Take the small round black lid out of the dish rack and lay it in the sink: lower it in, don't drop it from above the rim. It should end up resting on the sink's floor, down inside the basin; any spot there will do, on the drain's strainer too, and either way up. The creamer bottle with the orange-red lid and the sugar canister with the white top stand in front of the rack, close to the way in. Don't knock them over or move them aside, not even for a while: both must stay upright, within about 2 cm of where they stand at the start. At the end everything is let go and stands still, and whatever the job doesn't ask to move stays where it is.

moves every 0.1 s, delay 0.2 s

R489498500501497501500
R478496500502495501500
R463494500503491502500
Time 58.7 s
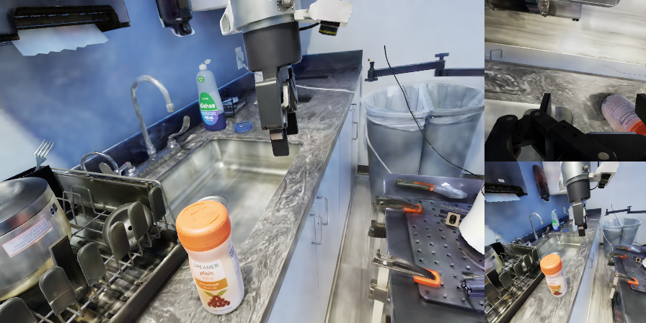C528 R512548344506599489472491404088e622446343

R452492500504489502500
R447492500504488502500
R444494500504487501500
R442495500504487501500
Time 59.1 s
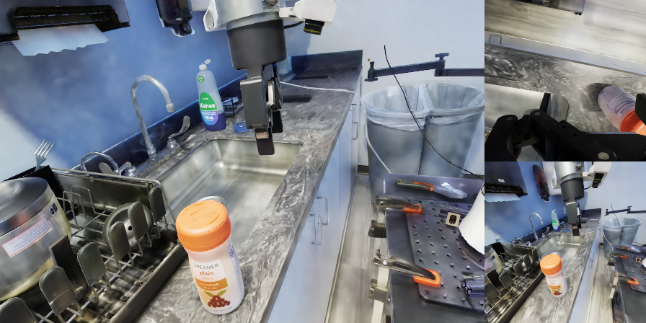C528 R505546344504600491479492403088e617446344

R441495500505487501500
R440496500505486502500
R439497499505486502500
R440498499504486502500
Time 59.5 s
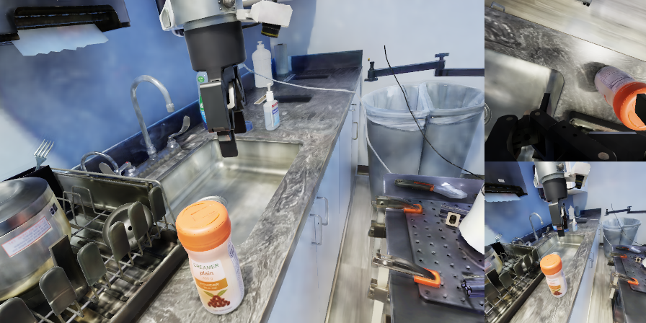C528 R491545344503600496490496401088e605446346

R439499500504486502500
R439500500504486502500
R439501500505487502500
R439502500505487502500
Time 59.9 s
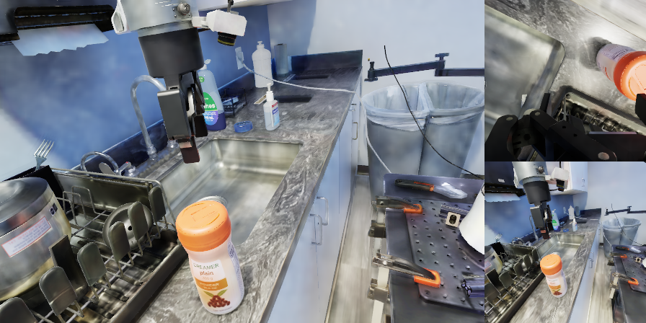C528 R476545344500600500503500400088e592448348

R439503499505487502500
R440504499505487502500
R443505500504487502500
R447505500504488501500
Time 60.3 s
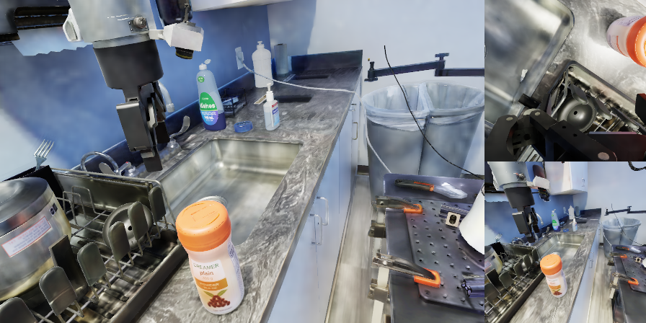C528 R461546343497600504515505401088e579452349

R454504500504489501500
R460503500503491500500
R469501500503493500500
R475499501503494500500
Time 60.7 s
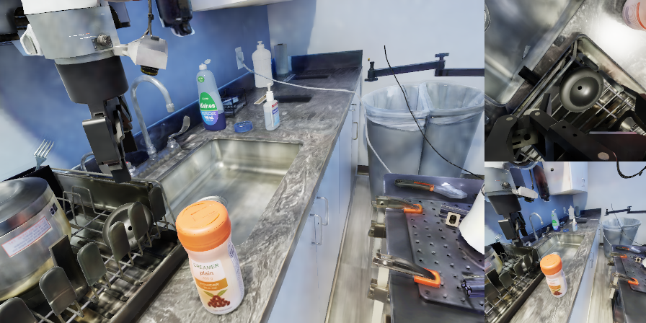C528 R447548343494600507525508404088e569457350

R480498501503495499500
R484498501502495499500
R486498501502496499500
R487499502502496499500
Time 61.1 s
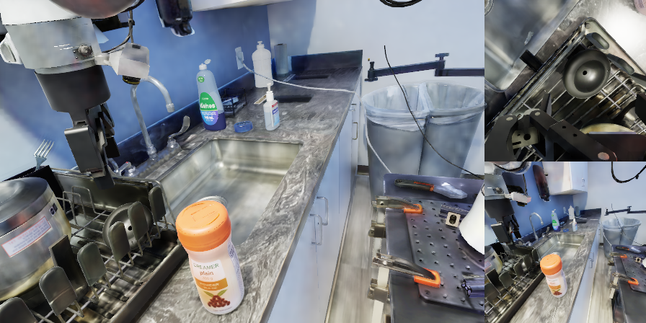C528 R440549343492599508530510405088e563461350

R487499502503496499500
R488499501503496499500
R491498501502497498500
R494498501502498498500
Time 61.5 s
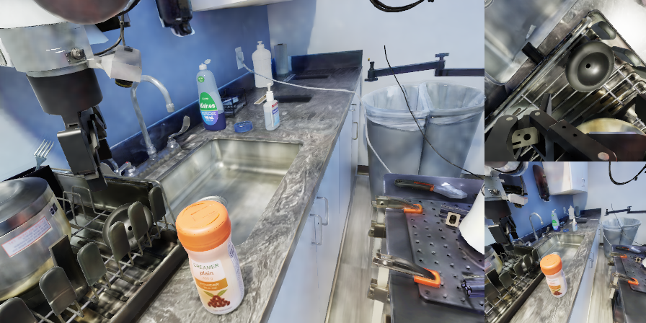C528 R437549343491599508532511406088e561463350

R496497502
R497497502
R498496502
R498496502
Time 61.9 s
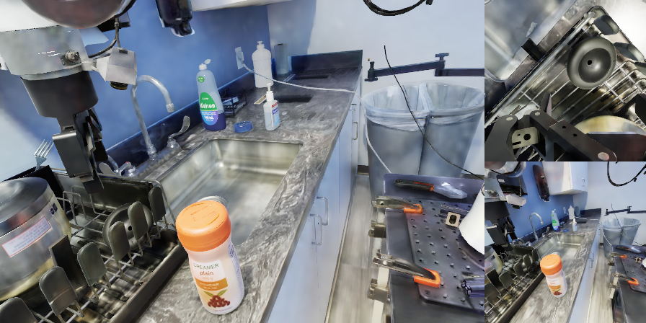C528 R436550343491599509533511406088e559464350

R498497501
R498499501
hold
hold
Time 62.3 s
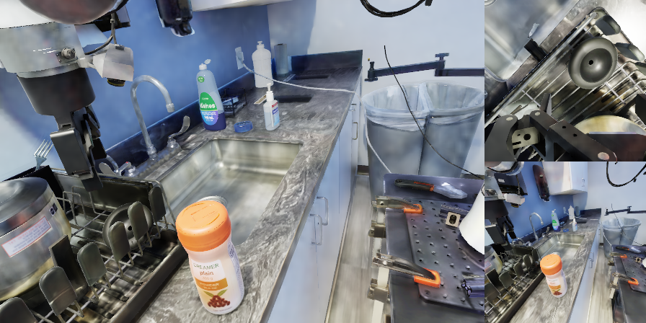C528 R435549343492599510534512407088e559465350

hold
hold
hold
hold
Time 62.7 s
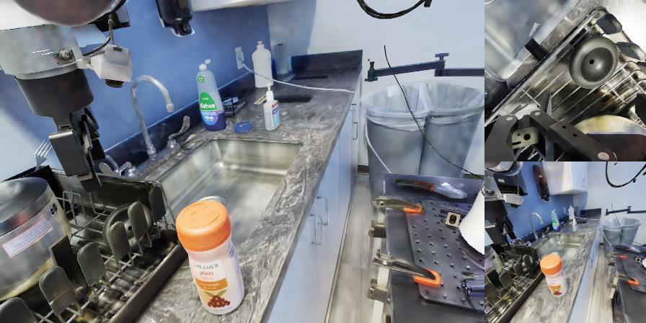C528 R435549343493599510534512407088e558466350

R500511499501502500500
R498522498503503499500
R497537497504505498500
R495547495504506499500
R493542495503505500500
R490542496501504501500
R489538497500503502500
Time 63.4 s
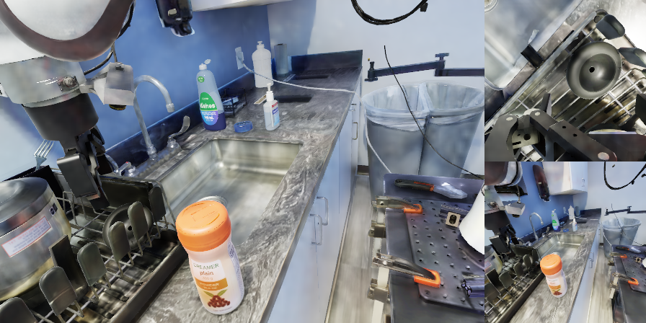C528 R436558342496599514533514407088e555468349

R490529498500503503500
R491527499500503503500
R492524499500503503500
R493520499500503504500
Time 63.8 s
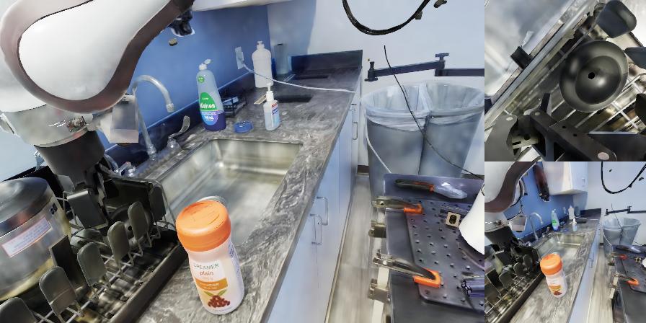C528 R435570342498599515532515406088e551472349

R494518499500502504500
R495516499500502503500
R497515499500502503500
R498513499500502503500
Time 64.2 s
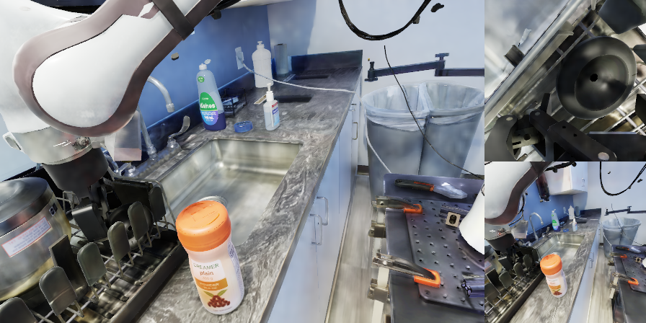C528 R433575342498599515532515406088e549475349

R497512499500502503500
R501510500500502503500
R503509501499503503500
R504507501499503503500
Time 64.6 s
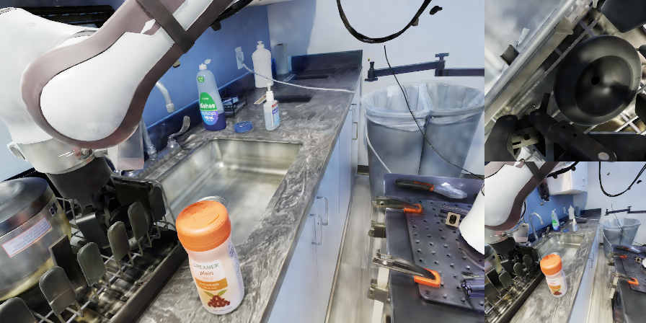C528 R433579342498599515532515407088e548476349

R504505501499503503500
R504504500499502503500
R503502500499502503500
R503502500499502503500
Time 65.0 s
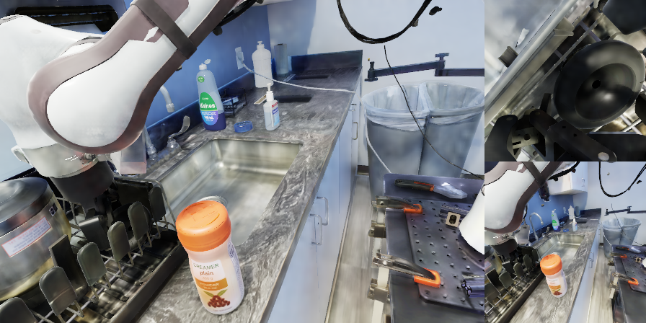C528 R433580342498599515532515406088e547476349

R504502500500502503500
R504502500500502503500
R505501501
R505498501
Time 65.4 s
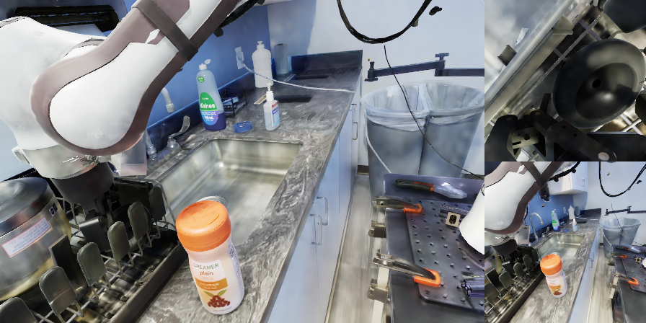C528 R433581342497599515532515406088e547476349

R504496501
R503496500
R502497500
hold
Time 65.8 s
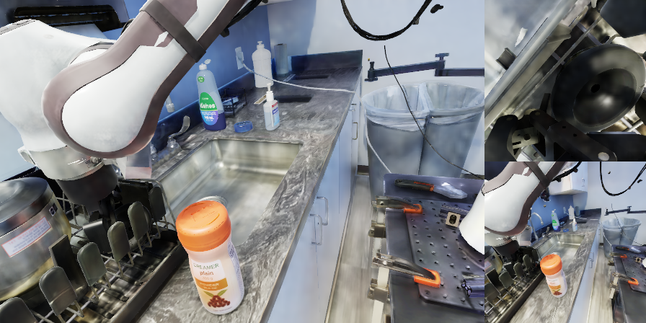C528 R434581342495599515530516406088e549475349

hold
R498502500
R498502500
R498502500
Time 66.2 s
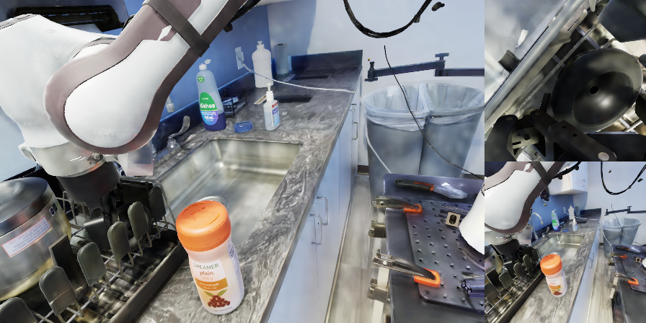C528 R435580342495599515530516406088e549474349

R498502500
R498502500
R498502500
R498502500
R498502500
R498502500
R498501500
R498501500
R498500500
R498500500
R498500499
R497501499
R496503498
R497502498
R497502498
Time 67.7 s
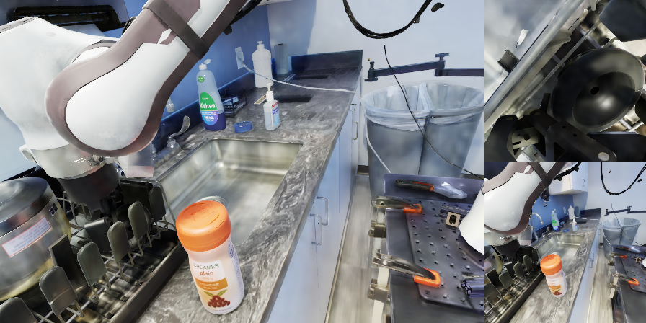C528 R434581342495599515530516406088e549474349

R498500498500500500460
R499499498500500500460
R499499498500500500460
R499499498500500500460
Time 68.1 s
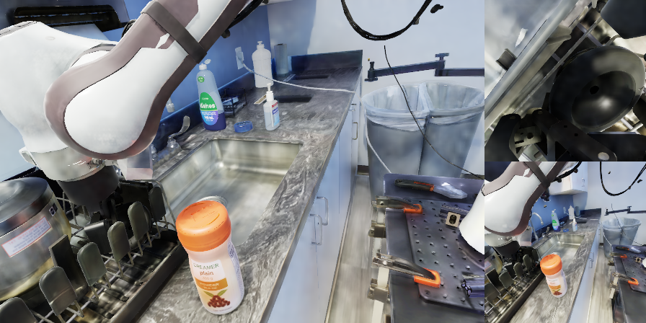C528 R434582342495599515530516406084e548475349

R499499498500500500460
R500499498500500500460
hold
hold
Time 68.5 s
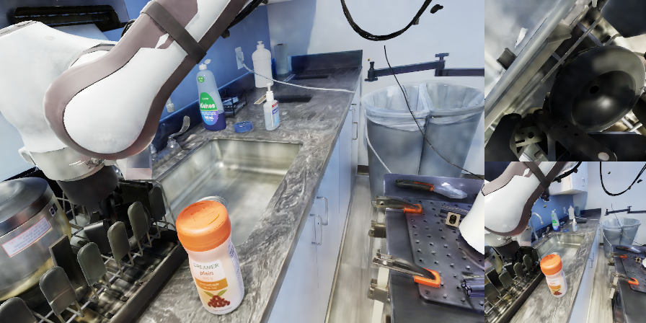C528 R434582342495599515530516406083e548475349

hold
hold
R499487501
R497474501
R496455502
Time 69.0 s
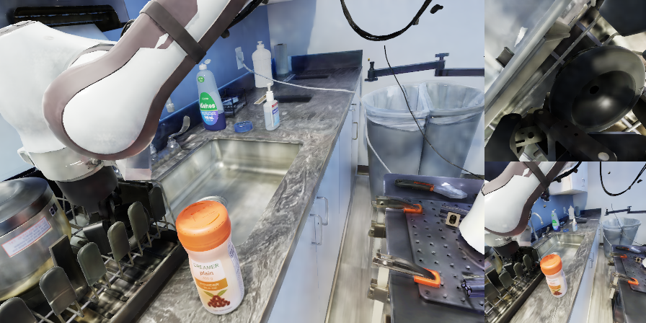C528 R433582342495599515530516406083e548475349

R498440503
R503427503
R507419503
R512428505498499497490
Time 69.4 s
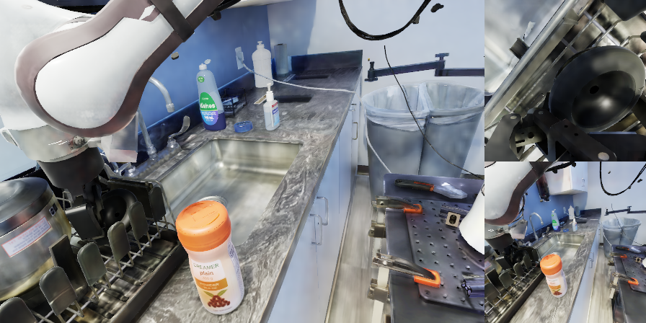C528 R430571343493598516528518406083e549474348

R515440507497498497490
R515464505497498497490
R513484503497498497490
R511496501496498497490
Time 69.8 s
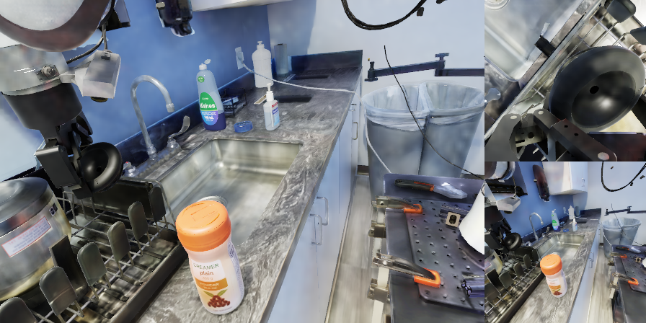C528 R430550345493598518528519406083e553470348

R510501500496499497490
R510501500496499497490
R510501500496499497490
R508500500497499497490
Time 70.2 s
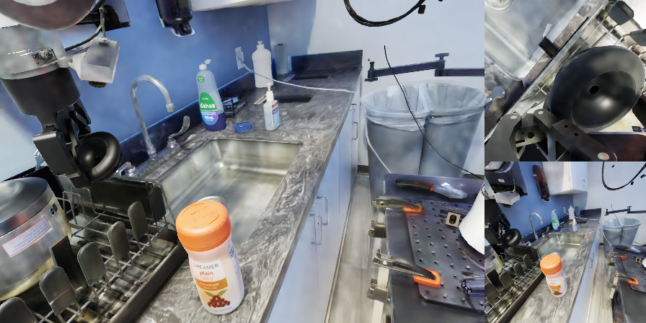C528 R431547345493598518528519406083e554469348

R507499500
R505498499
R503498499
R502498499
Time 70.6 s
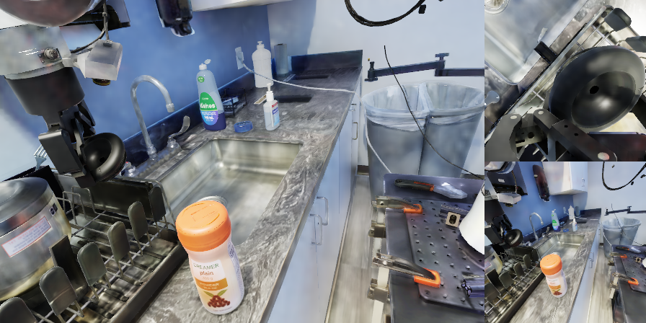C528 R433548346496599515529515406083e554469349

R502498499
R502499499
hold
hold
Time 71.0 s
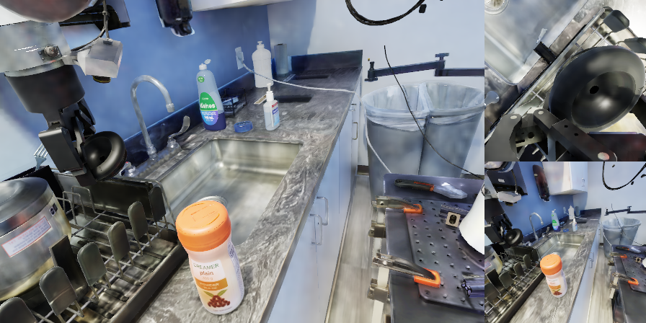C528 R433547345496599515529515406083e555468349

hold
hold
hold
hold
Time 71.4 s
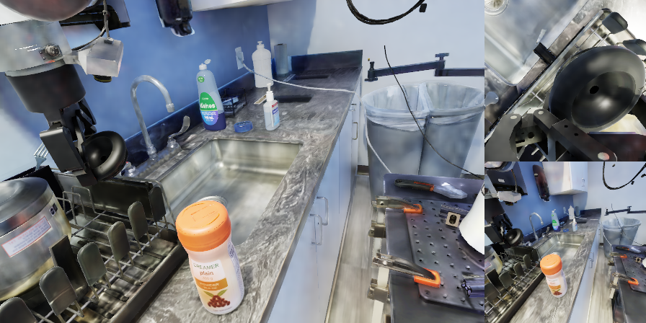C528 R434547345496599515530515406083e555468349

R505501511
R511501521
R518501533
R521500540
R524500543
R518500531
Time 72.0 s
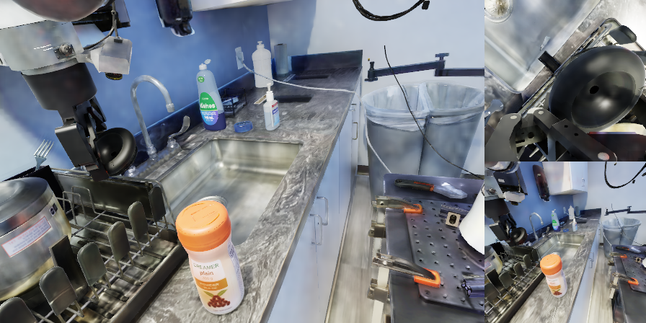C528 R437548351498599515529515405083e557466350

R518500530
R519501531500498503490
R521502536500498503490
R517501531
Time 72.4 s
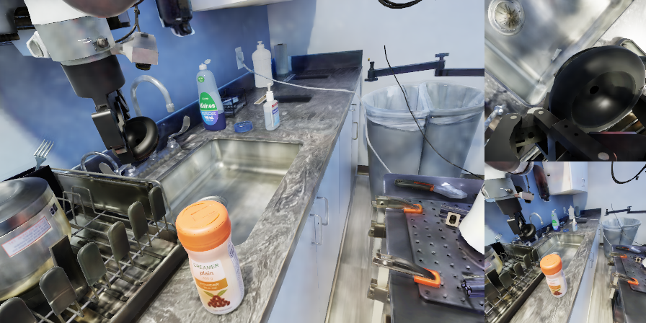C528 R443548362498599515529515405083e563461354

R518503533
R518504534
R520506538
R515505530
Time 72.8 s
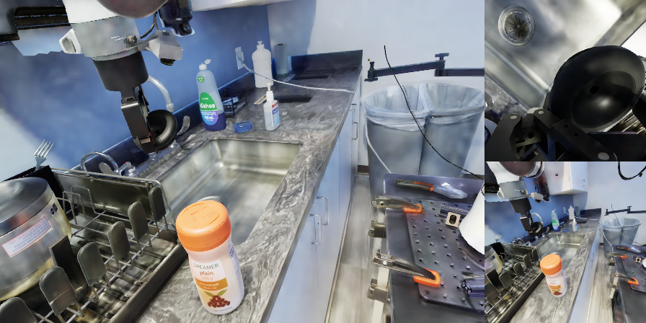C528 R449548371498599515529515405083e568458355

R515509531
R515512531
R516516534
R512513528
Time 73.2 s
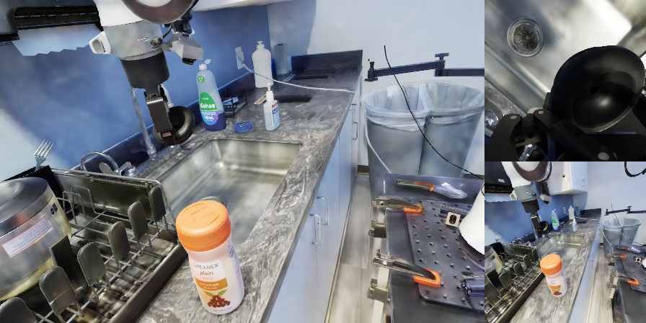C528 R455551382498599515529515405083e572456357

R511518527
R510522526501499503490
R511528528501499503490
R508522522
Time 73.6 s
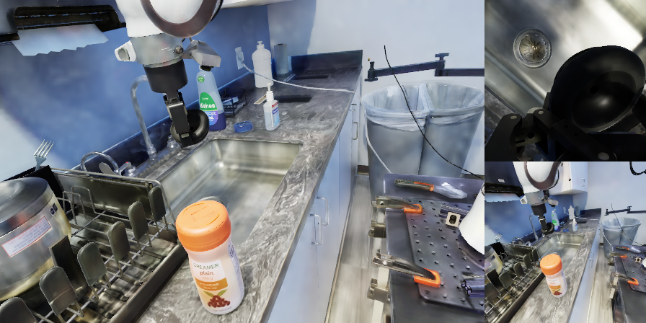C528 R461556391498599515529515405083e575455359

R506526522501498502490
R503530521501498502490
R502537522502498502490
R499532519502498502490
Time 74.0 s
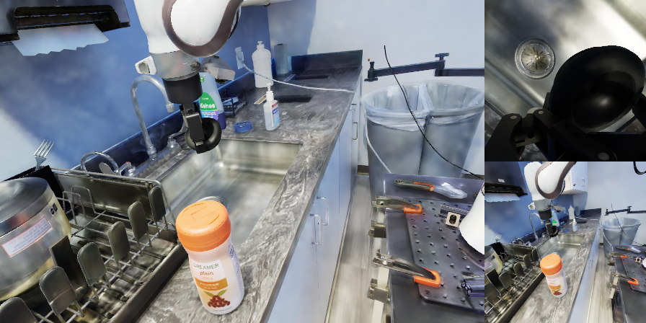C528 R466564397498599515528515405083e575455361

R497537518502498502490
R495540517502497502490
R494545518503497502490
R493537516503497502490
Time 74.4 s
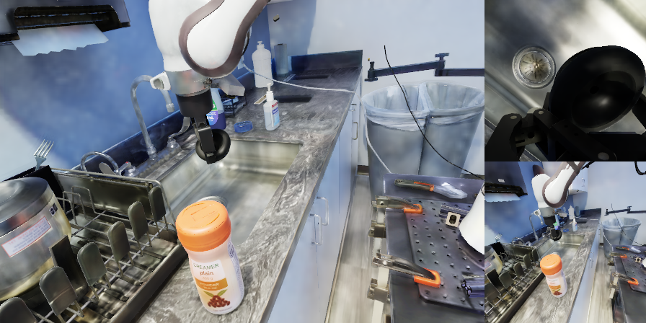C528 R469574400498599514528514405083e573456362

R493540516503497502490
R493541516503498502490
R494546517503498502490
R493538516503498502490
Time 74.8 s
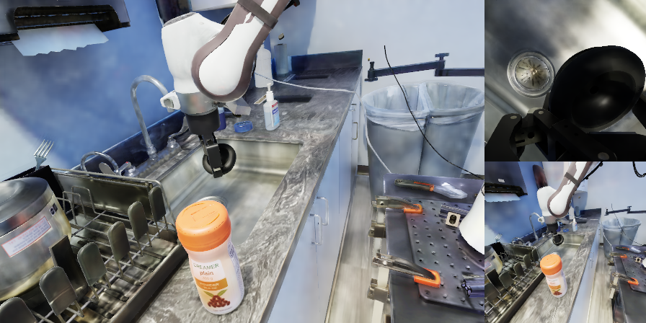C528 R470585402497599513528514405083e569459365

R493540515503498502490
R492542515503498502490
R492547515503498502490
R492539514503499502490
